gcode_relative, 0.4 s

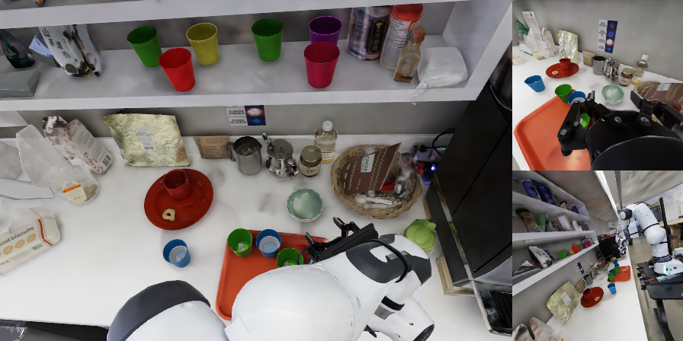R 504 -262 224, 80 46 -39, 52 -85 5, 82. Camera 138 -199 1029, 56 12 -82, 7 -99 -11

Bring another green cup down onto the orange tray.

G91 G1 X55.7 Y34.4 Z87.2 A1.8 B-4.2 C-8.0 S81.5
